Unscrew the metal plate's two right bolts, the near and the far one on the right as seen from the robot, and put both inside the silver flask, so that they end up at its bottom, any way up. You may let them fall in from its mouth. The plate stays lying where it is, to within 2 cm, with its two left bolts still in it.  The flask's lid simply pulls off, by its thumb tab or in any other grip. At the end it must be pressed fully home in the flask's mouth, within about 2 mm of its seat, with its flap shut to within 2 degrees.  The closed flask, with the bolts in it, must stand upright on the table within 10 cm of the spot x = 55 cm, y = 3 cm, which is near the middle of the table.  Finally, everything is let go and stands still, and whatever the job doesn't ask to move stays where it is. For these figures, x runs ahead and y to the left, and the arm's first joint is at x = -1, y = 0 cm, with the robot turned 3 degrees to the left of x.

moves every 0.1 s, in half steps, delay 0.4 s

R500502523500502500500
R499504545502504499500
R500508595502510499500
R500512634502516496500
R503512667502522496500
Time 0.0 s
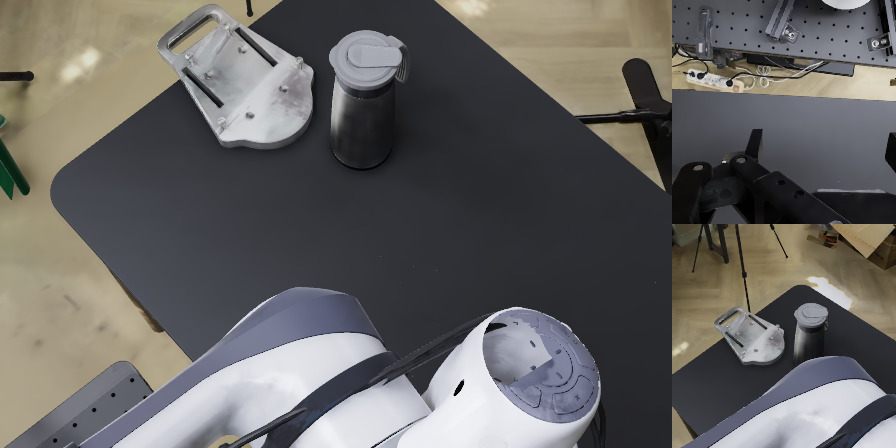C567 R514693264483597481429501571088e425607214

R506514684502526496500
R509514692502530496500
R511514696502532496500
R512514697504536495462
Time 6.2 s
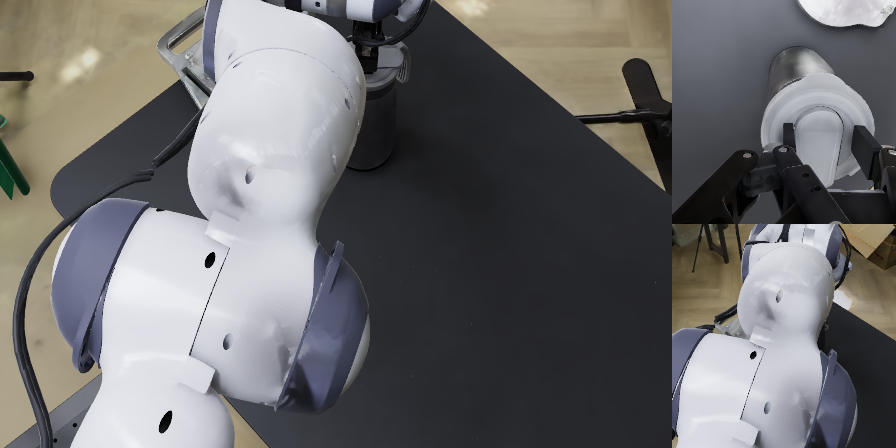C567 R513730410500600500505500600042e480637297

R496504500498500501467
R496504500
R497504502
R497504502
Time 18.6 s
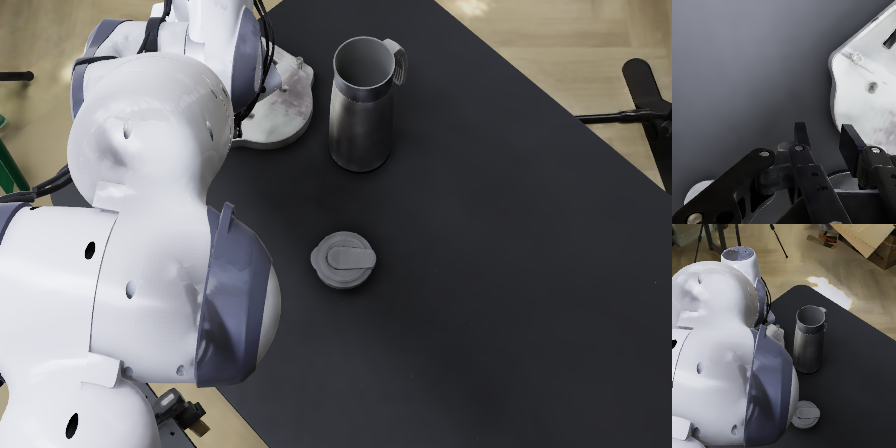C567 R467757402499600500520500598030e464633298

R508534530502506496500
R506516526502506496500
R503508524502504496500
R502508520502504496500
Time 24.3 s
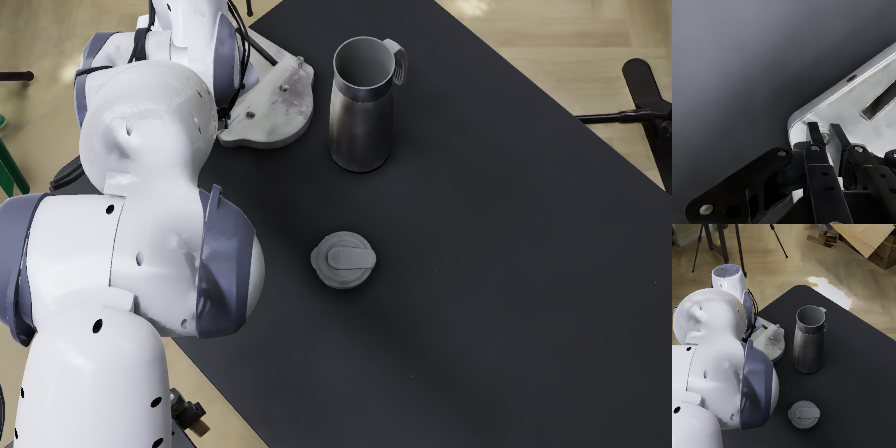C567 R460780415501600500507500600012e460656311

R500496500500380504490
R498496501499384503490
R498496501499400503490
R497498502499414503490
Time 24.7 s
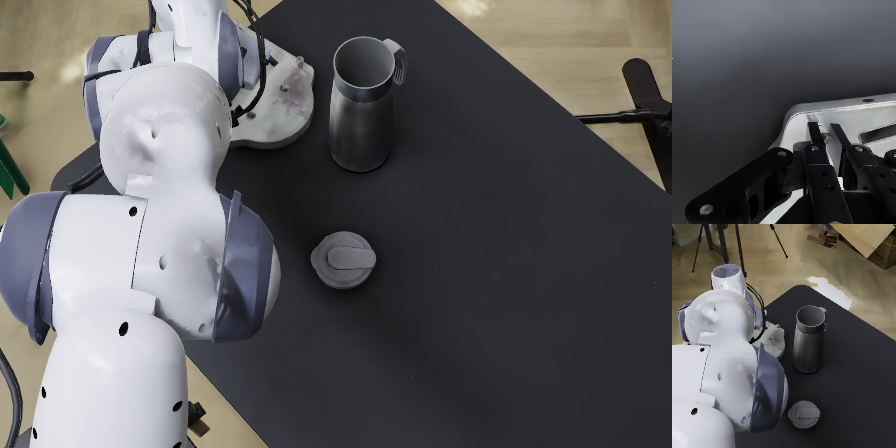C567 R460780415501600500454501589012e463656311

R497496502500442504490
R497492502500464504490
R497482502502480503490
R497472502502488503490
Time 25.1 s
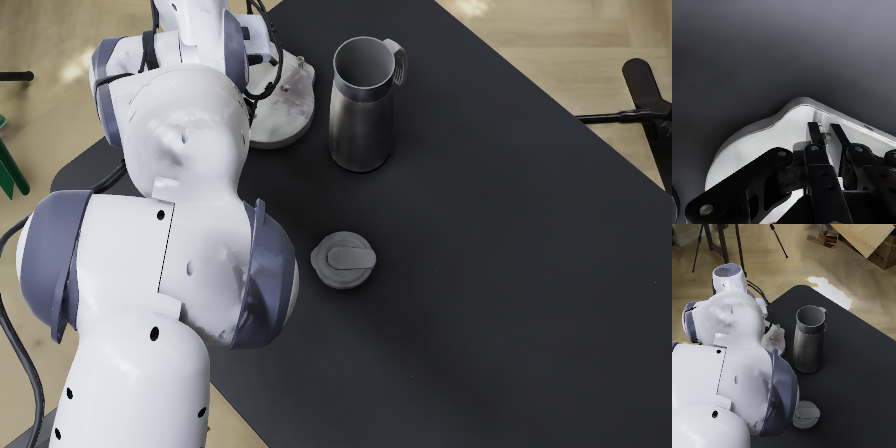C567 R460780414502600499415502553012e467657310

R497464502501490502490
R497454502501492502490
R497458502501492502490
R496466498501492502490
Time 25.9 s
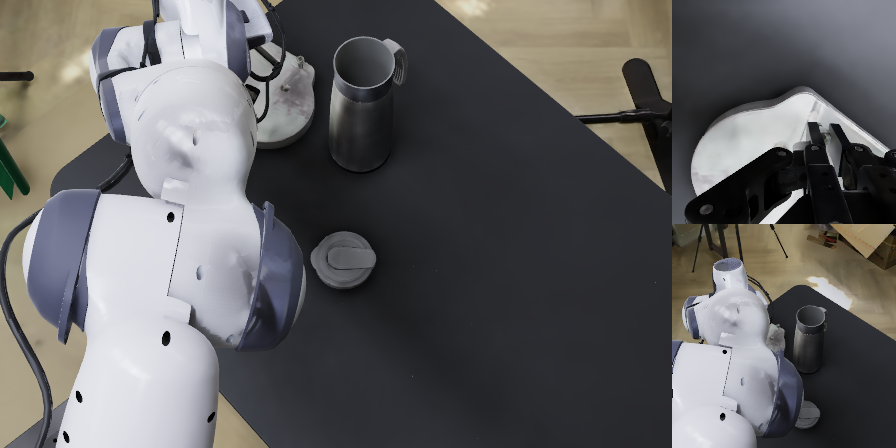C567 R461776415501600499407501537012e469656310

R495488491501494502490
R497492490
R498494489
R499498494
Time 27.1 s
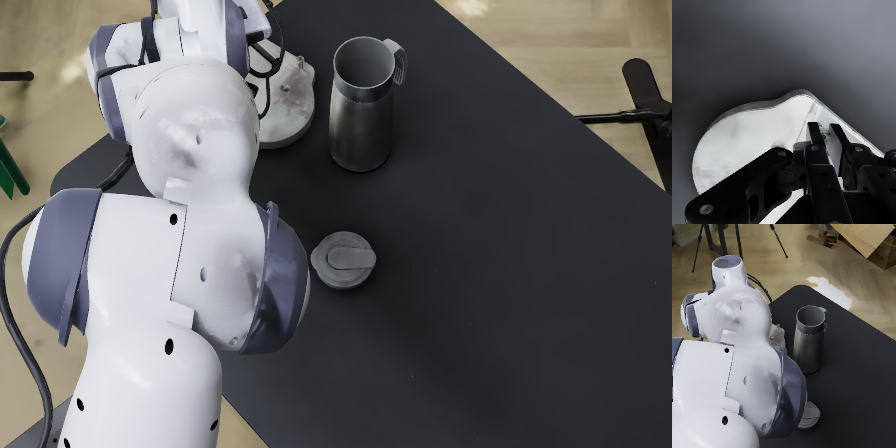C567 R460774414500600499406500534012e469653309

hold
hold
R501480502
R503460501
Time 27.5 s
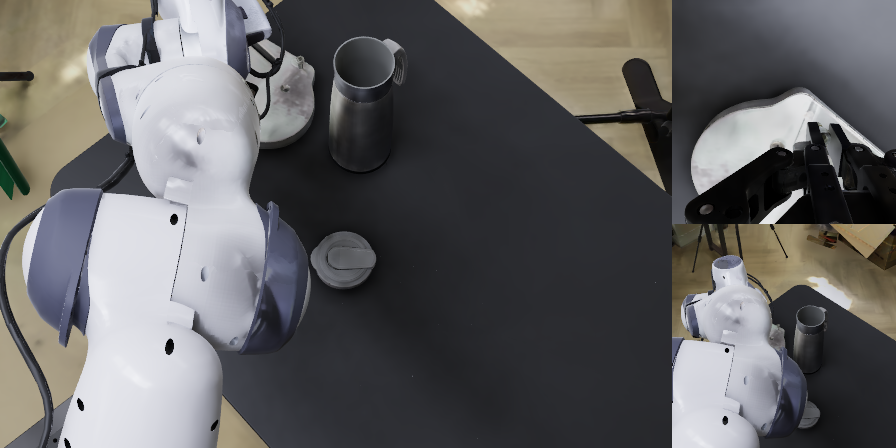C567 R460774415500600500406500534012e470653308

R513416499500506500490
R522378494498510501490
R535348484497516502490
R544330476495520503490
R552328470493524504490
R555332468493526504490
R566344466493526504490
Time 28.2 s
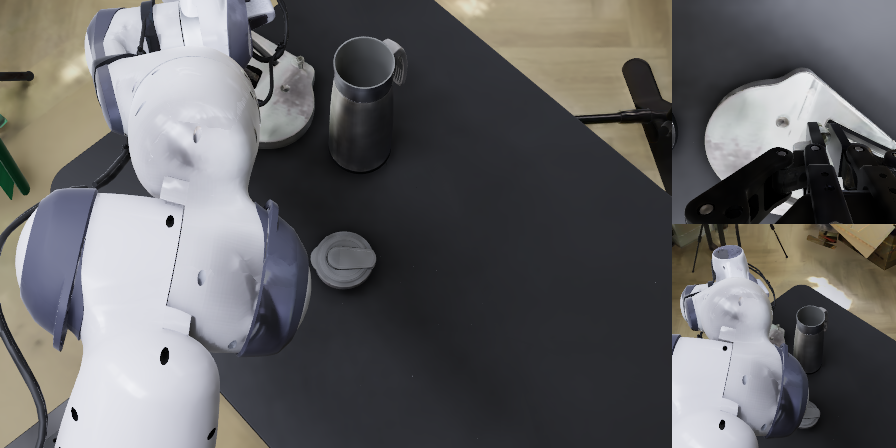C567 R463763417501600503407500536012e470648306

R574354468493526504490
R598382470494526506490
R619406474494526506490
R637452480497524506490
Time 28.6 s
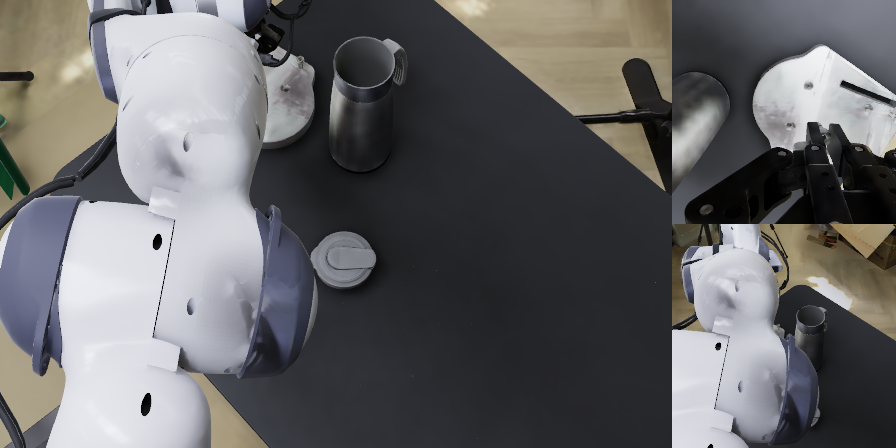C567 R473738416502600503411500545012e471636299

R645488482497520506490
R623524488495512508490
R601546494496506509490
R554554505496502509490
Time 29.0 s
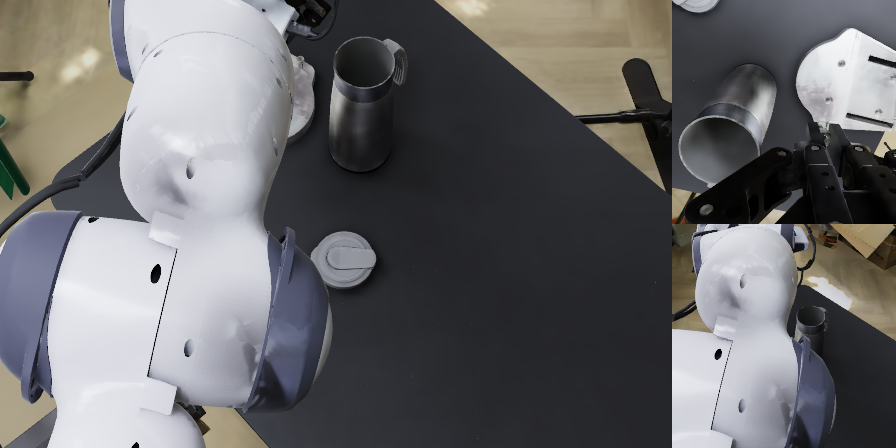C567 R490720411503600501417502556012e474630293

R521556516498500508490
R497538523500498507490
R490520527501496506490
R492506526503496505490
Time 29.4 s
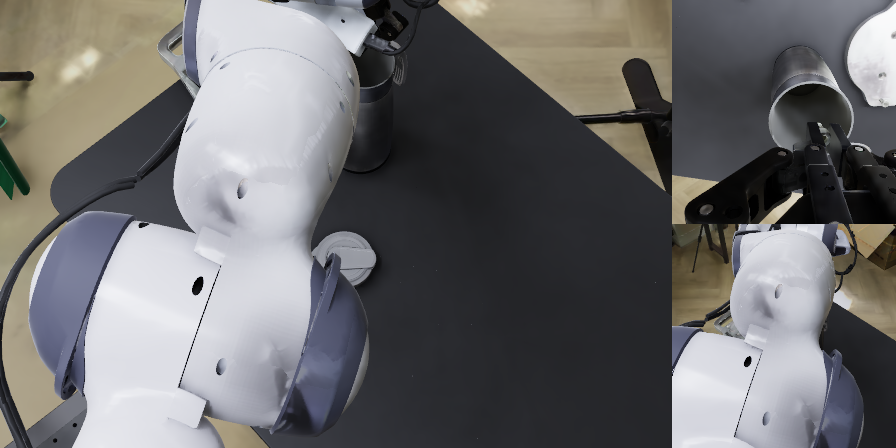C567 R512721407503600500422503563012e480631292

R494500525503498505490
R494500525503498505490
R493502523503498505490
R493502520
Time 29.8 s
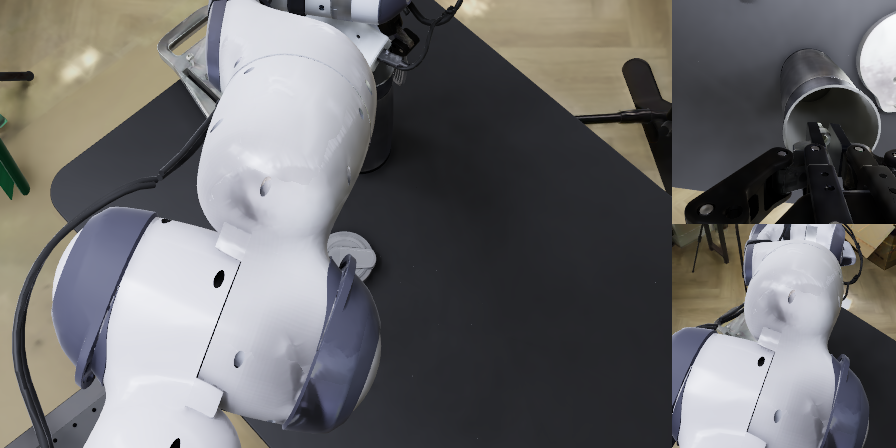C567 R514727406502600498423503563012e482634293

R497502515
R501500509
hold
hold
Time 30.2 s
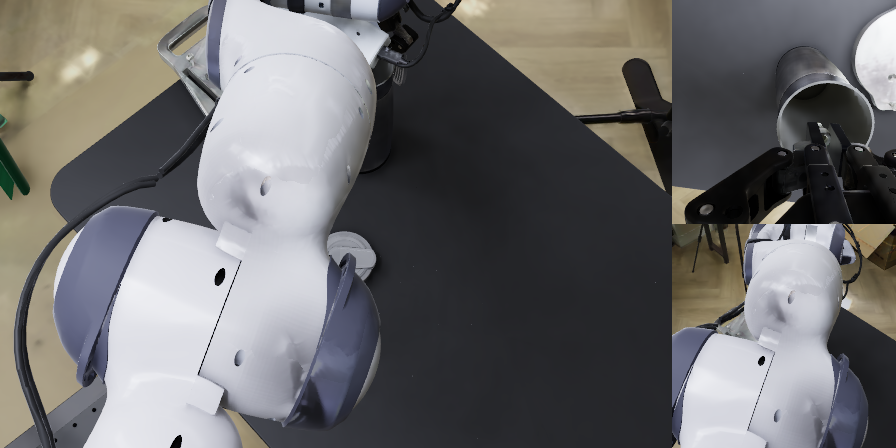C567 R513727407501600499422501563012e482635294

R500498493
R498498492
R499498494
R499498494
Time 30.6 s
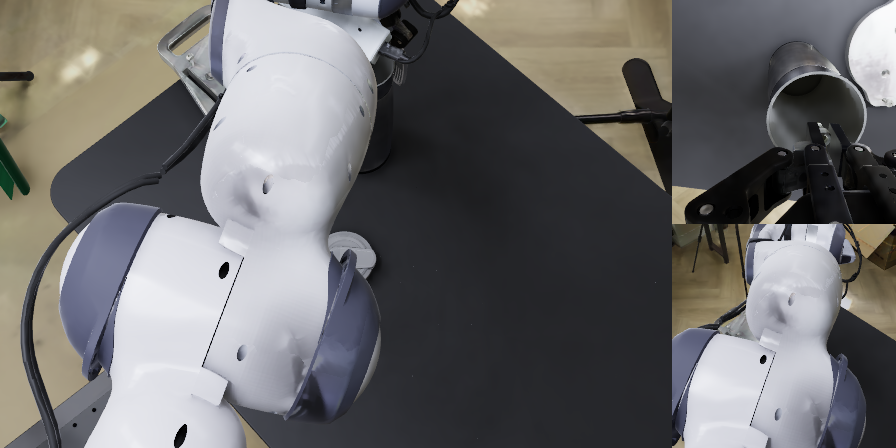C567 R513728410500600501422499563012e482636295

R500498496
R500498496
R500498496
R500498496
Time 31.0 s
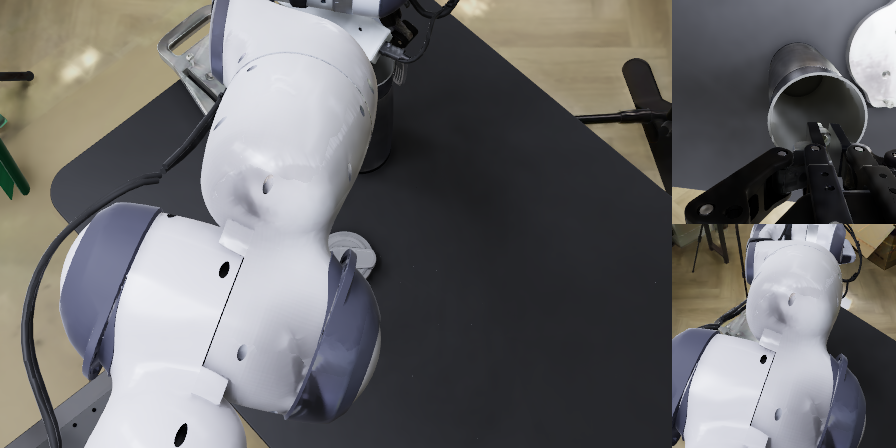C567 R513727409500600500422500563012e482636295

R500498496500500500538
R500496496500500500538
R500496496500500500537
R500496496500500500527
R500498496500500500518
R498500497500500500509
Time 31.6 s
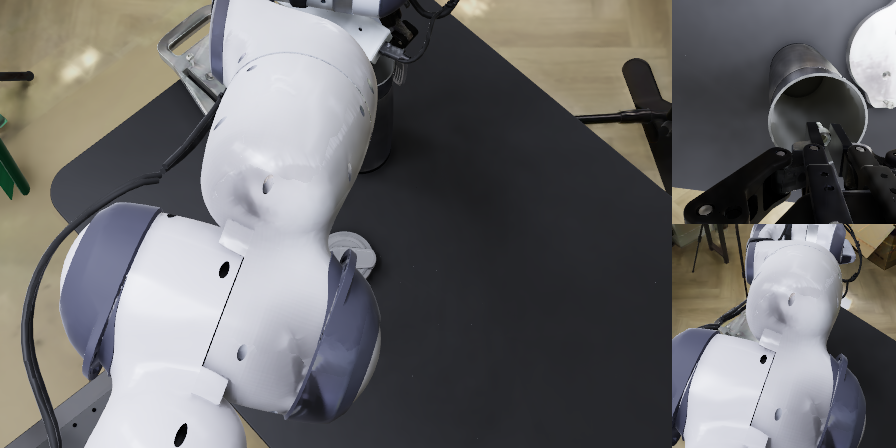C567 R513728409500600500422500563018e482636295

hold
R498502497
R498502497
hold
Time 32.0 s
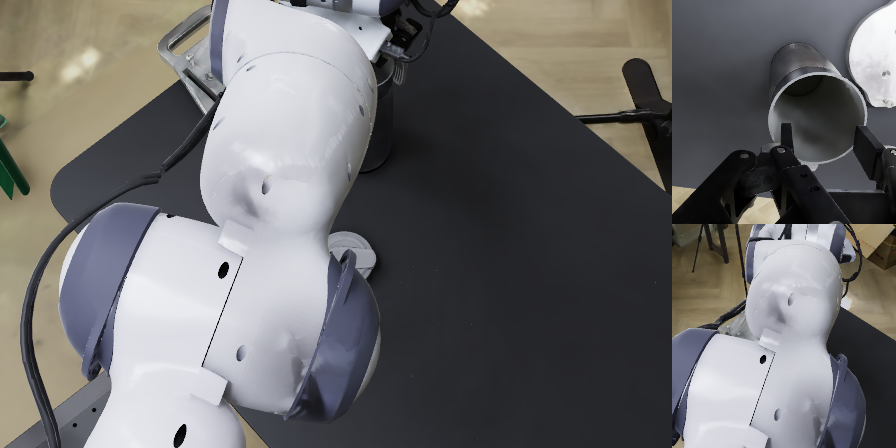C567 R513727409500600500422500563050e482636295

hold
hold
hold
hold
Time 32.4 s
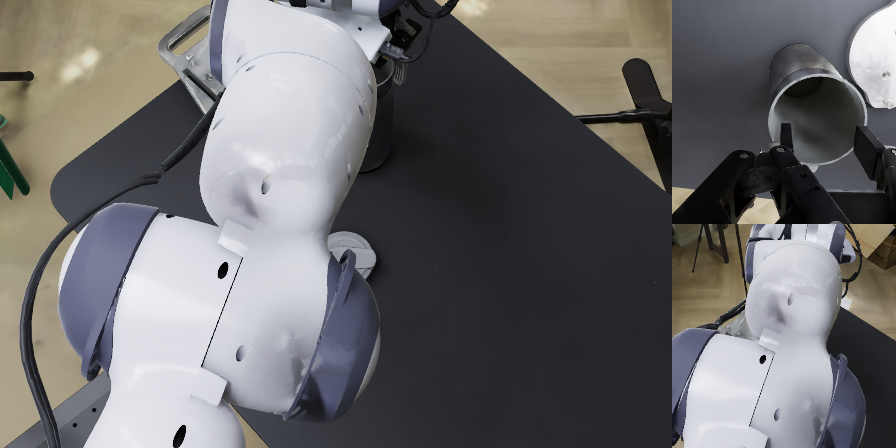C567 R513727409500600500422500563050e482636295

hold
R489500513
R475500524
R460510535
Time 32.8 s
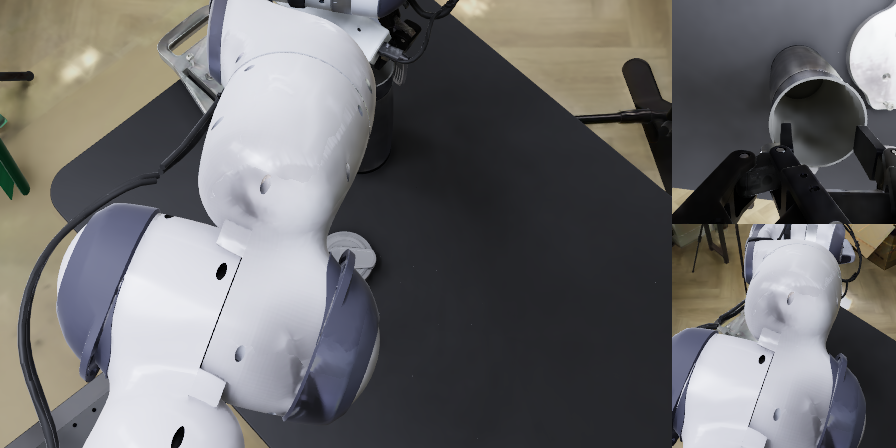C567 R512727409500600500422500563050e482636295

R449520544
R460536542
R476552538
R496558533
R507558531
R510542529
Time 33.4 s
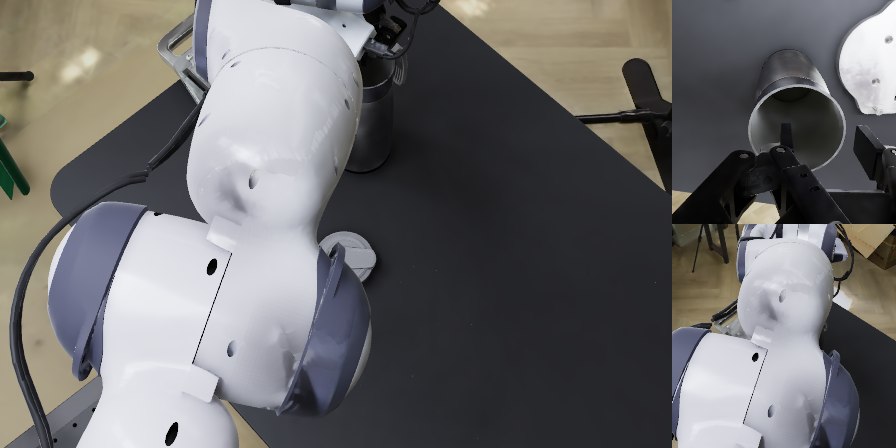C567 R507728410499600499421500561050e480636296

R508528530
R506514529
R506508529
R506508529
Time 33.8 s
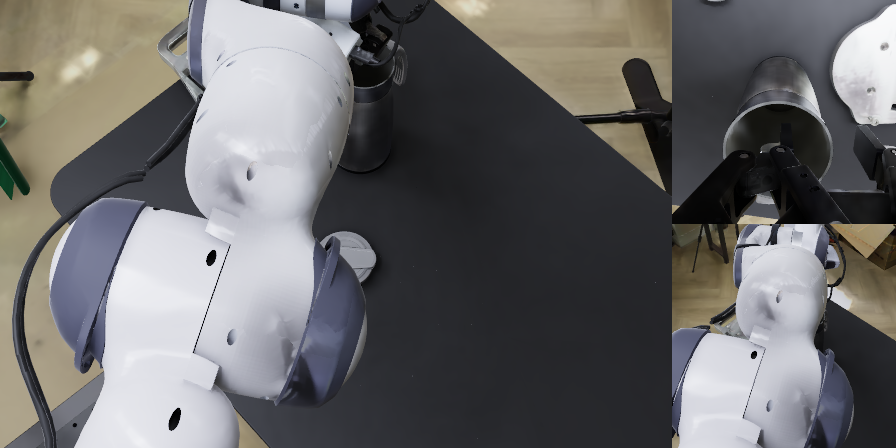C567 R504734411498600498421500561050e480638298

R505508527
R505510525
R508506521
R508502514
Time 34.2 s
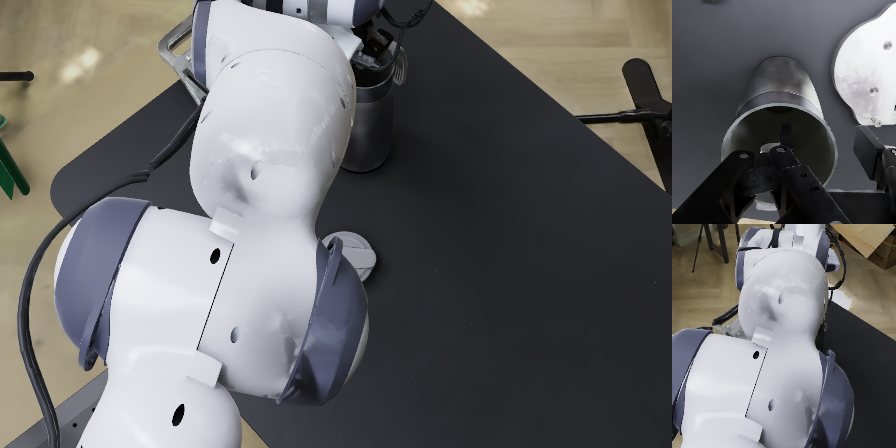C567 R505735411498600499421500562050e480640298

R507498508
R504496502
R501496497
R500496496
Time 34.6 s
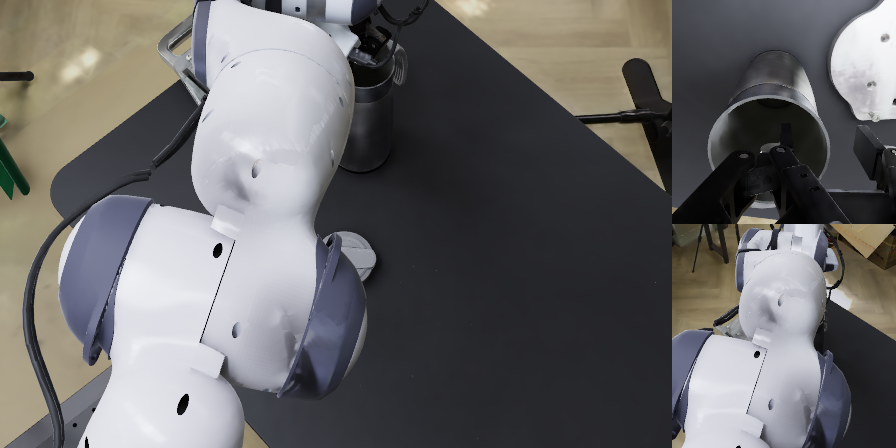C567 R505737414499600500422499563050e480642300

R499498494
R499498494
R499498494
R499498494
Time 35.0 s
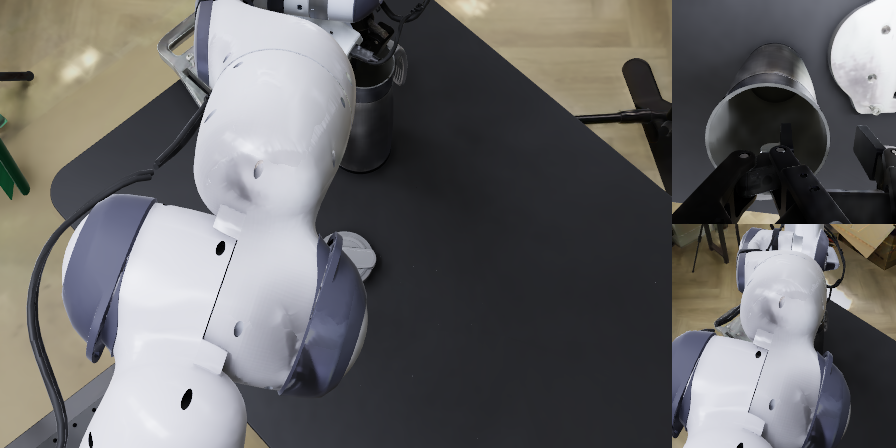C567 R505737415500600500422499563050e480643300

R499498494
R499498494
R499498494
R499498494497500499460
R499498494497500499460
R497498495497500499460
R498498497498500501463
R498498497500500500473
R501496497500500500482
R501496497500500500492
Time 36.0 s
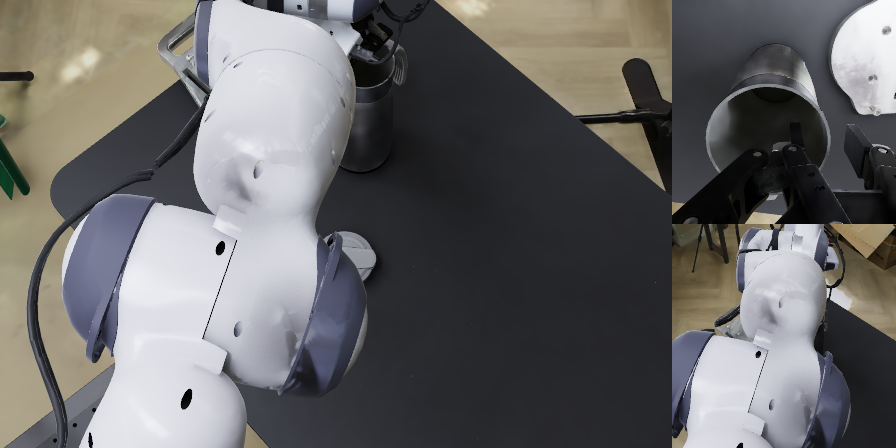C567 R505737415500600500422500563032e480643300

hold
hold
R499488498
R499480498
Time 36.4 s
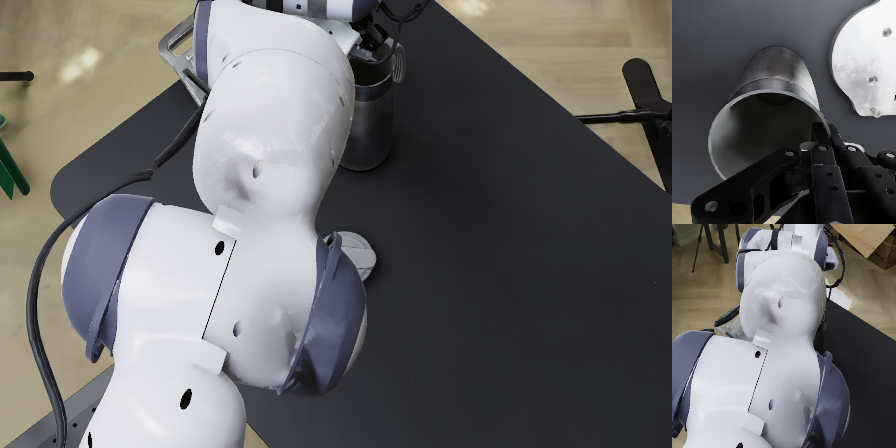C567 R505737415500600500422500563004e480643300

R501468495
R504458491
R519456466
R532456440
R552466402
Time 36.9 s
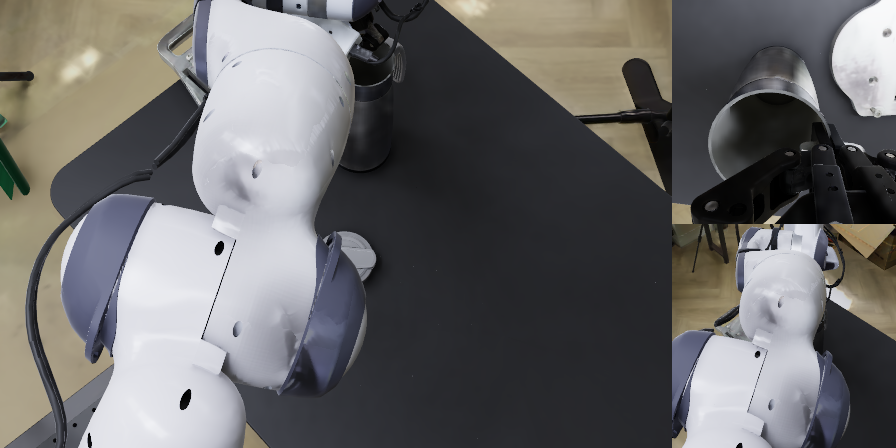C567 R505736415500600499422500563004e480642300

R563472375
R568482360505496504496
R567488349505496504496
R563492347505496504496
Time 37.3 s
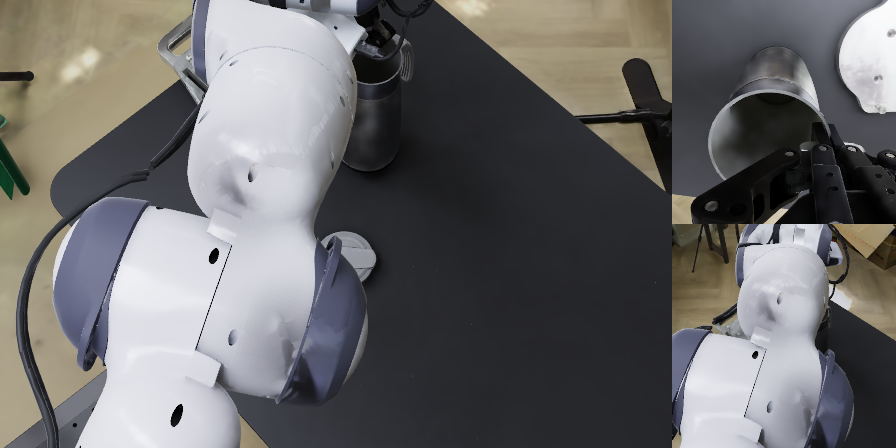C567 R508731411501600499423502563004e480638297

R559492349505496501496
R557492353507496500496
R557492357507496500496
R558490359507494500496
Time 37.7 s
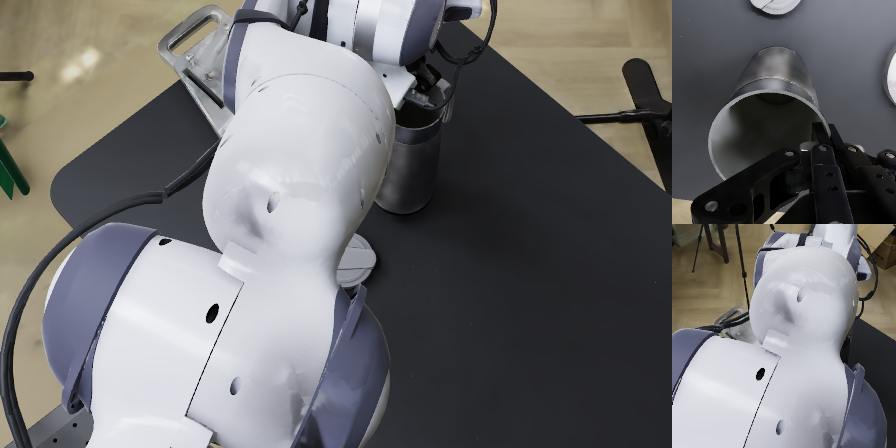C567 R521729392500600497423502564004e483626285

R562490361507494500496
R561492367509494499496
R562494373509496499496
R553500390509496499496
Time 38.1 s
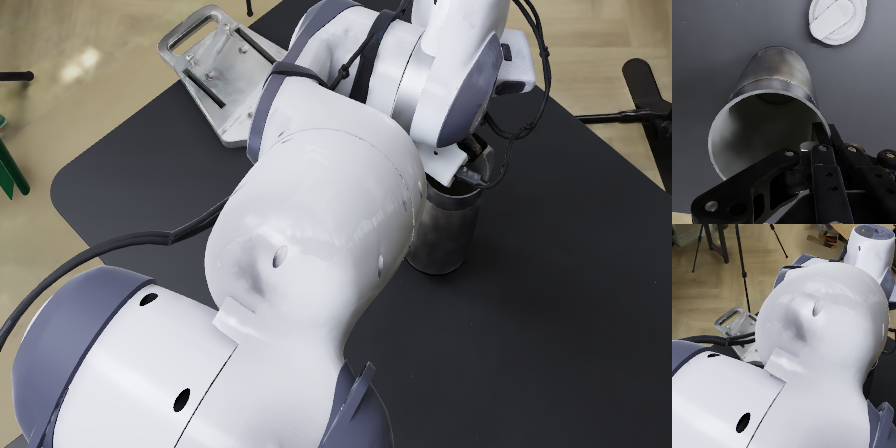C567 R532730369500600496423502564004e482617273

R548504404509494499496
R536512435509494499496
R526520457511494498496
R513524487510494497496
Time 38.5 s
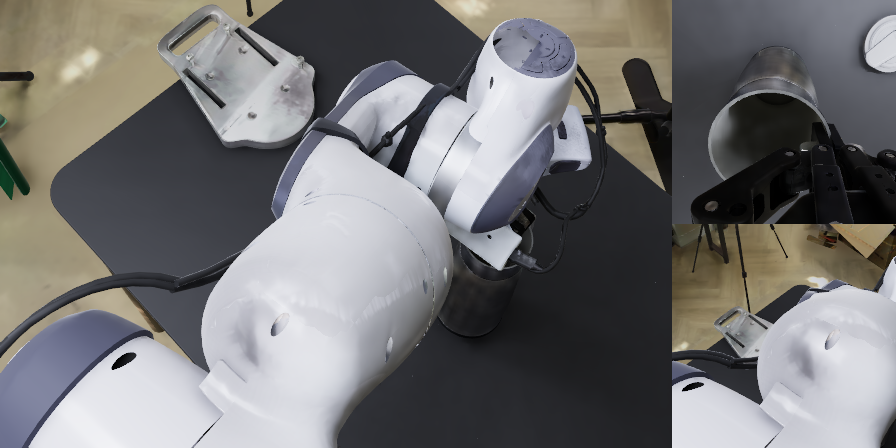C567 R543730347499600496423502564004e481611264

R506524503510494497496
R504522514508496498496
R505520520508496498496
R509514523508496498496
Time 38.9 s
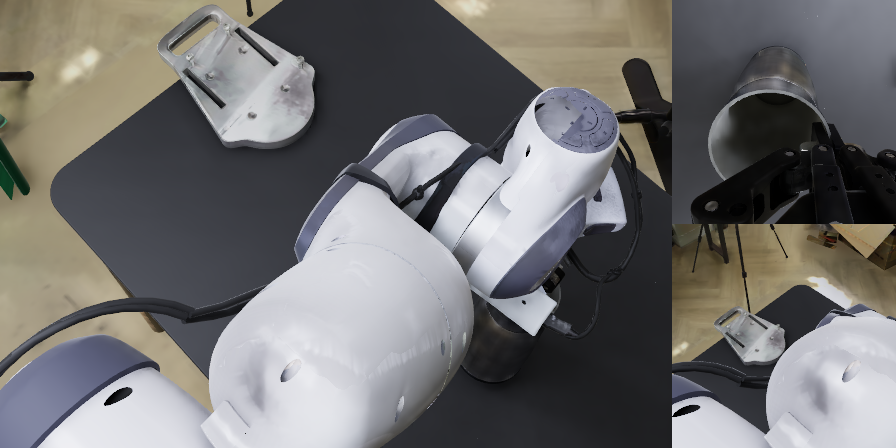C567 R549733334499600496423502564004e480609259

R511510523508496498496
R511506523508496498496
R511506523506496499496
R511506523506496499496
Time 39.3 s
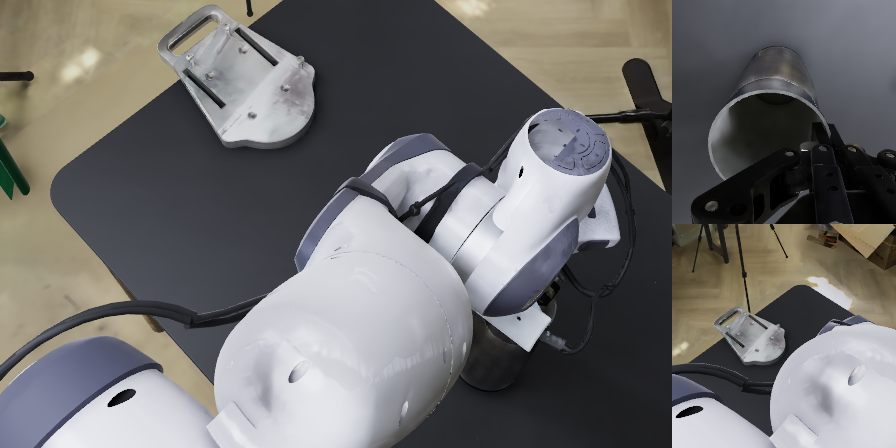C567 R548736332499600497423501564004e480609259

R511506523506496499496
R510506522506496499496
R507506517
R504504514
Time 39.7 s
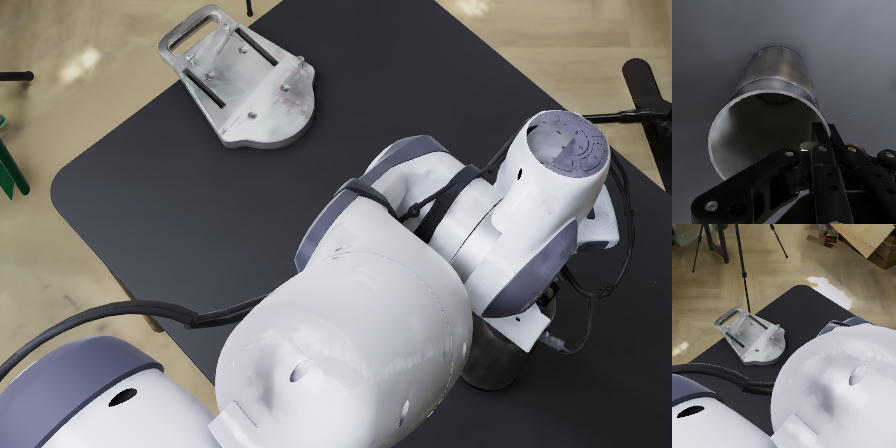C567 R548737332499600497423501564004e480609259

R502504511
R501504509
R499504505
R498504501
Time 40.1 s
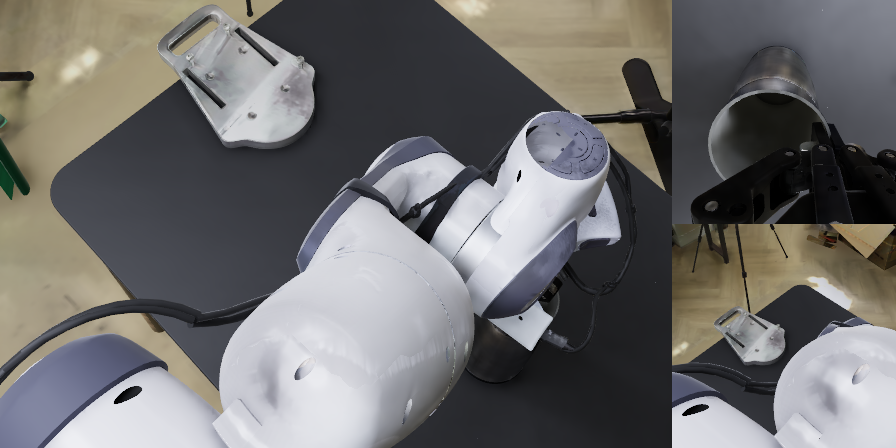C567 R550737334501600499422501563004e481609259

R497504499
R498504497
R498504497
R498504497
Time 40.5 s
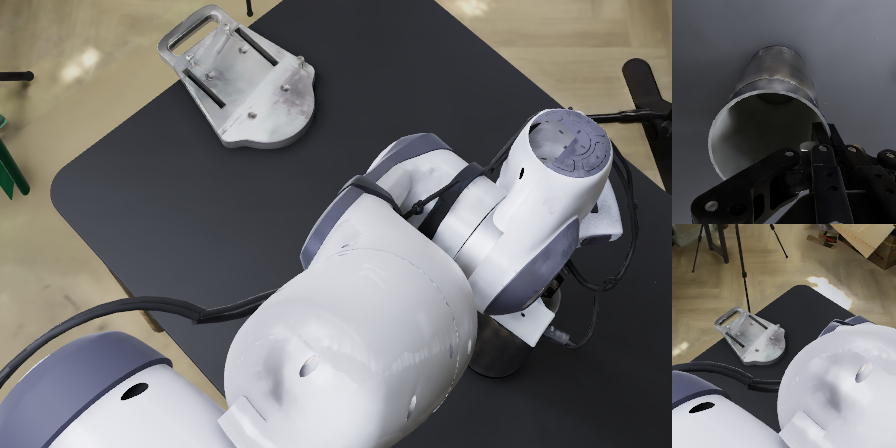C567 R550737335500600500422500563004e481610260

R498504497
R498504497
R496504498
R498504497
R498502497498500501532
R496498498498500501532
R498498497498500501530
R502490499500500500520
R504480500502500499511
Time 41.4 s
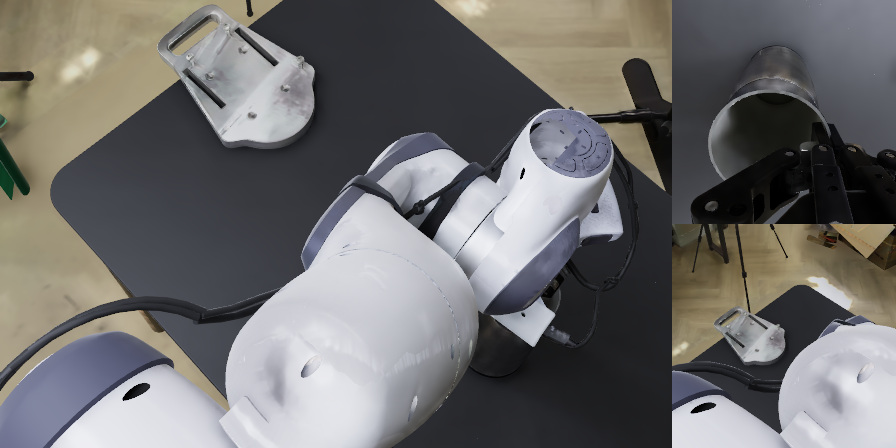C567 R550737335500600500422500563005e482610260

R505476501
R507476500
R507476500
R505476501
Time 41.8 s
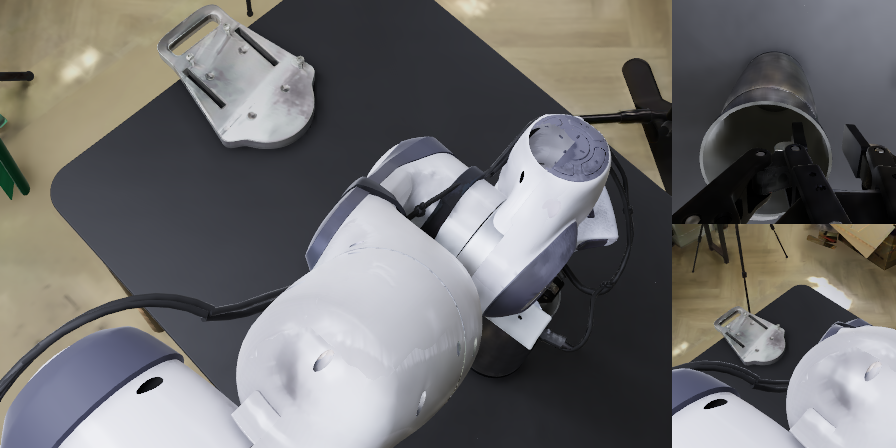C567 R549740335498600499422499563035e483610260

R502480499
R498484497
R497490495
R494496494
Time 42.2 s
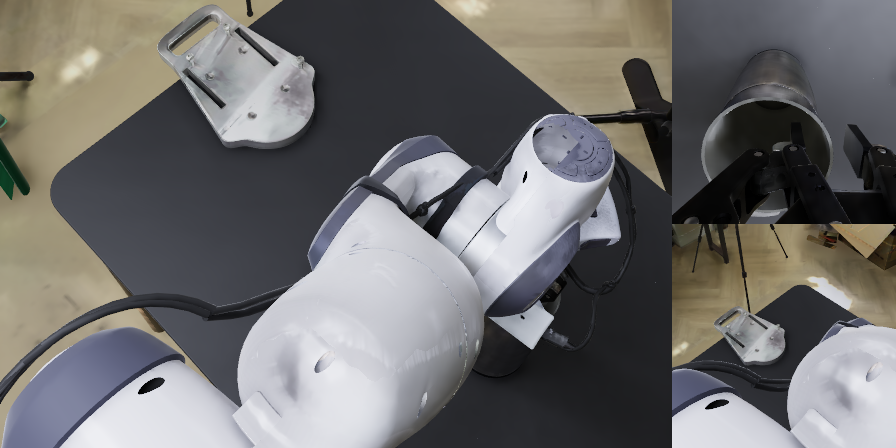C567 R550739335499600500422499563036e483610260

R493502492
R494504494
R494504494
R495502496
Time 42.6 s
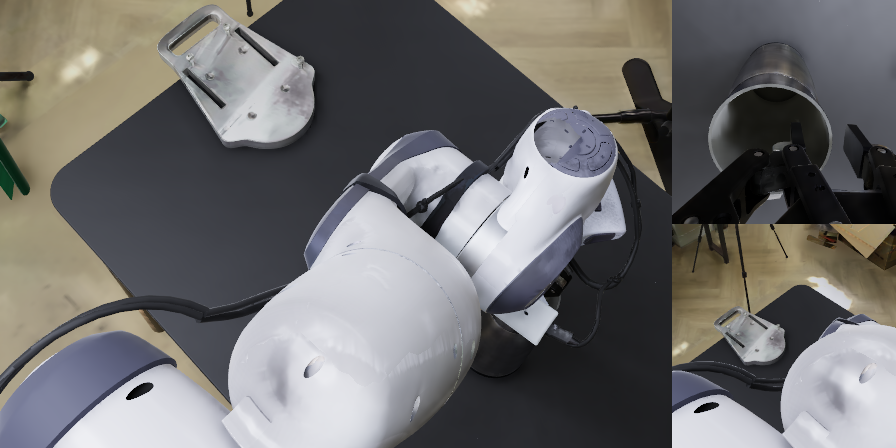C567 R550736336500600501422499563036e482610260

R498502497
hold
hold
hold
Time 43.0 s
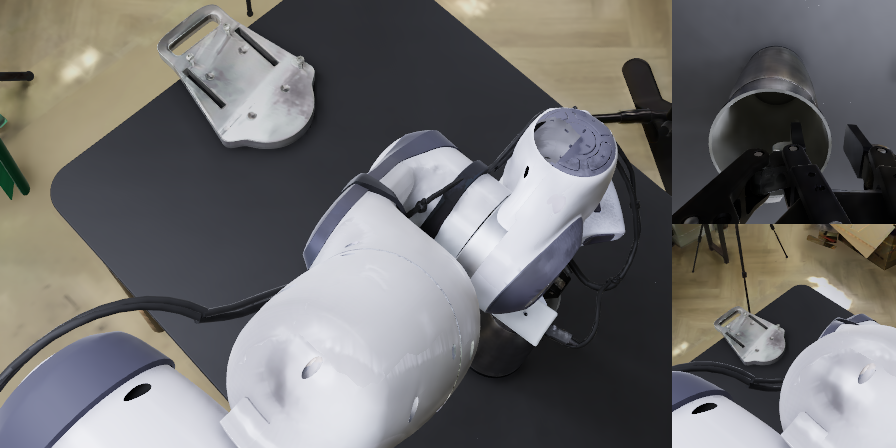C567 R550737335499600500422499563036e482610259

hold
R500482500
R500466500
R500448500
R500436500
R490426522
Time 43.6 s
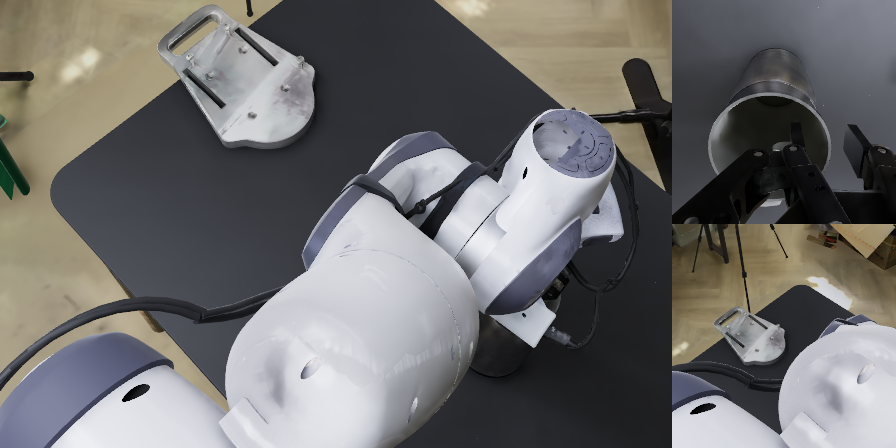C567 R550737335499600500422499563036e481609259

R481420546
R457440593502500499500
R438462627504502500500
R424496651504506500494
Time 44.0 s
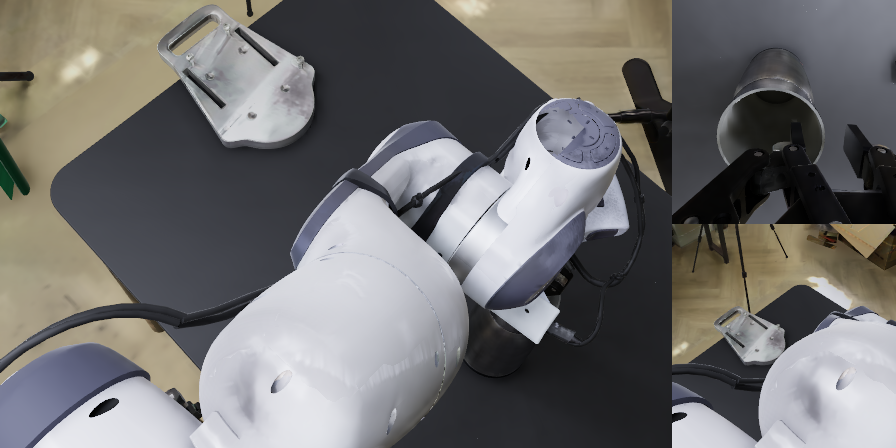C567 R549730334499600500422499563036e478608257

R420522663504506500494
R426548666505508501500
R436564668506508499500
R446578669508508498500
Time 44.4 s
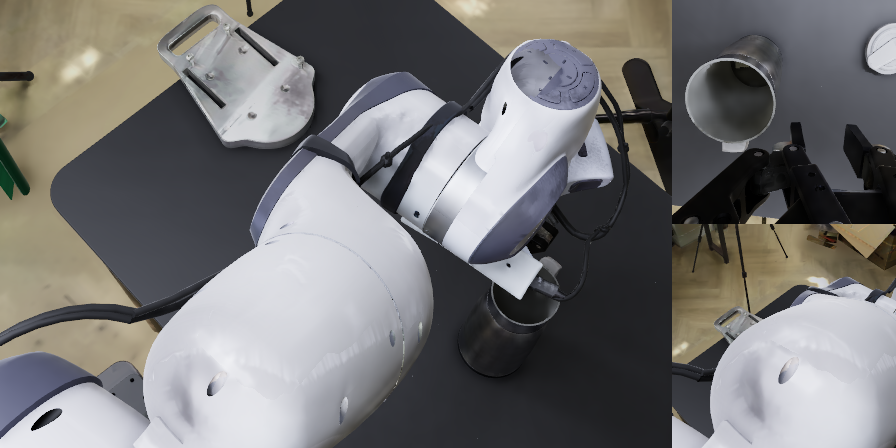C567 R542720345501600502421499561035e474606258

R447584670510508497500
R447588673510508497500
R445588674510508497500
R443588675510508497500
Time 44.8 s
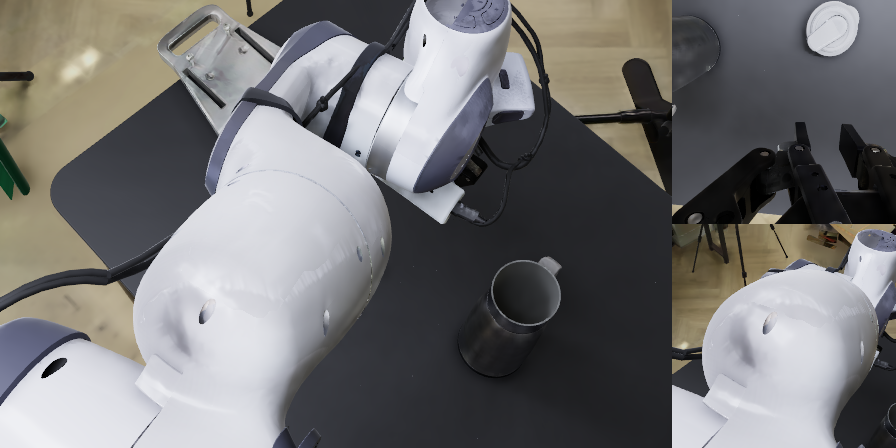C567 R526723366499600505422496562030e475610266

R441590676511508496500
R444590677510508494500
R444592677510508494500
R444596677510508494500
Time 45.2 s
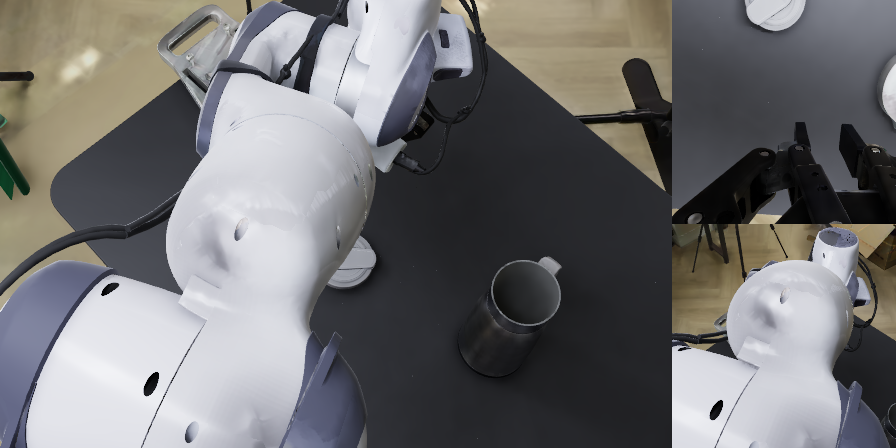C567 R514733387499600509423494563030e479618278

R444598677509508492500
R448608672509506492500
R452618667508506493500
R468624639503506494500
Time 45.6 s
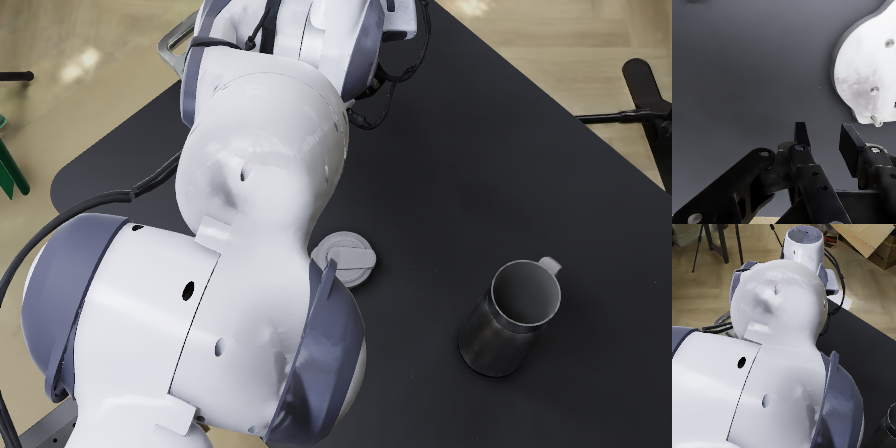C567 R502743408499599514423491564030e479631292

R483628617502506492500
R501614585502506492500
R513598562502506492500
R519568540502506492500
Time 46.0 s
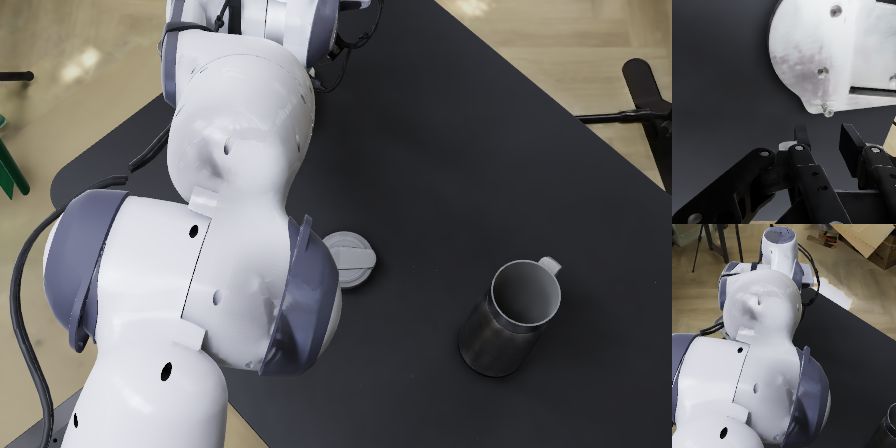C567 R490754429499598518424488564030e475650305

R518542527502506492500
R513526518501504490500
R509518511499502491500
R505518509499502491500
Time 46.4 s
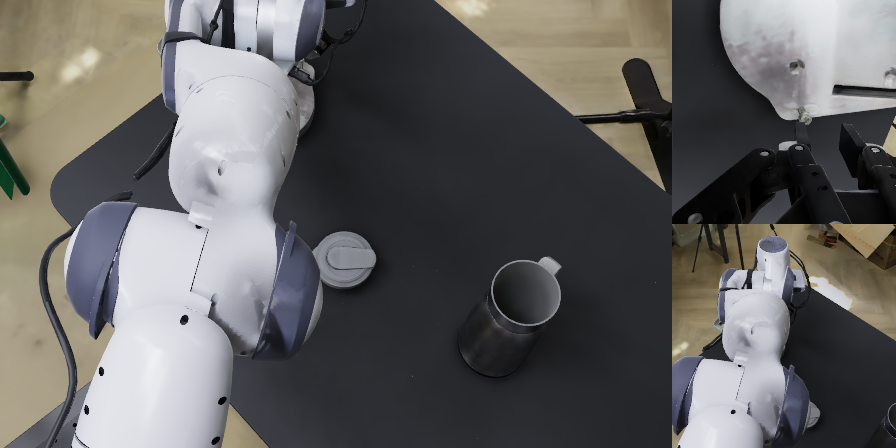C567 R487767439499598518424487564030e472671313

R506522506499502491500
R506520506500502493500
R505510509501504495500
R508498509
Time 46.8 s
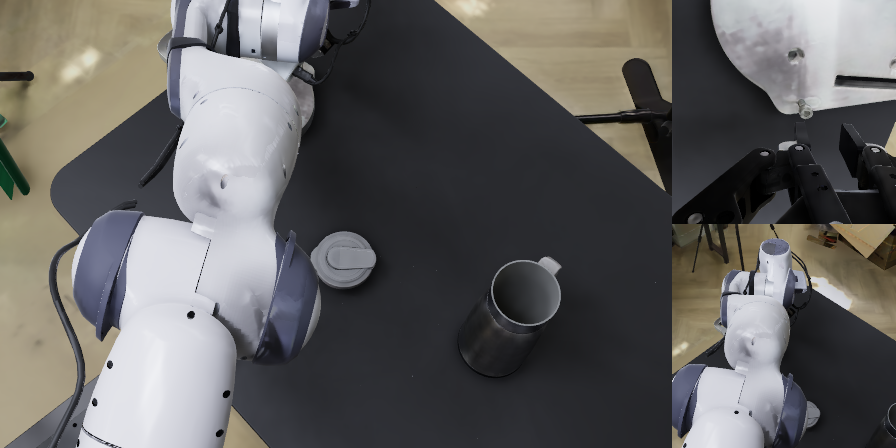C567 R489769441499598519425487565030e471677313

R508490509
R506488506
R503492501
hold
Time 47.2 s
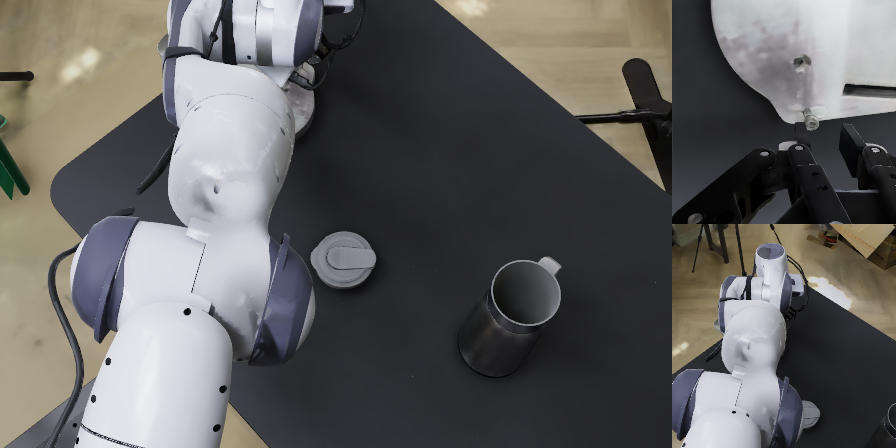C567 R489773441503598518425490565030e470681314

R498502497
R497502495
R498502497
R498502497
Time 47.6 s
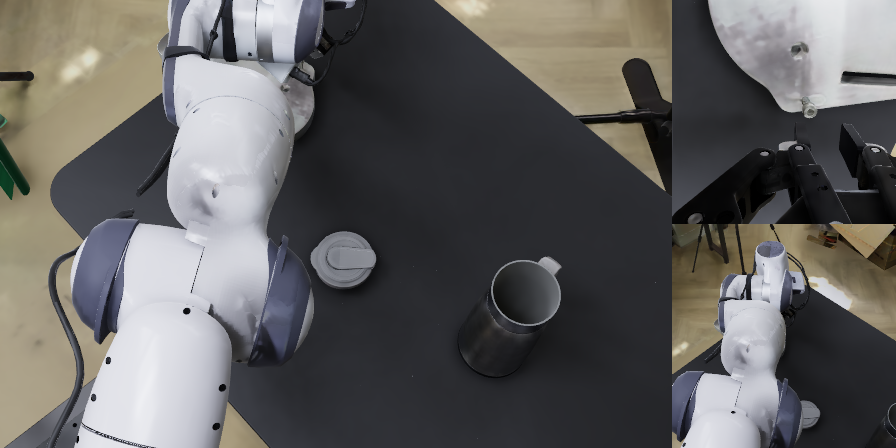C567 R490771443504598520426490566030e469682314

R498502497
R498502497
R498502497
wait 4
R500496500
R500496500
R501504502
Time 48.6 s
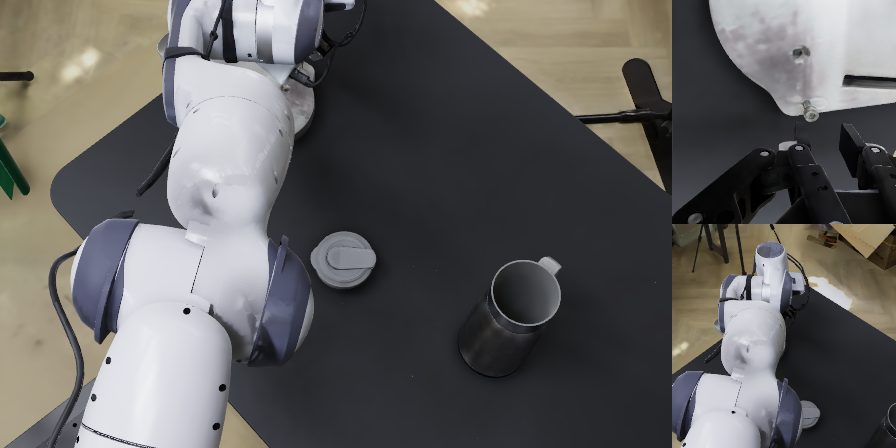C567 R490772442503598519426490566030e469682314

R503514501
R503522501503500501500
R503530501
R502536503506500499500
R502538508506500499500
R502538508506500499500
R505536509506500499500
R505526509506500499500
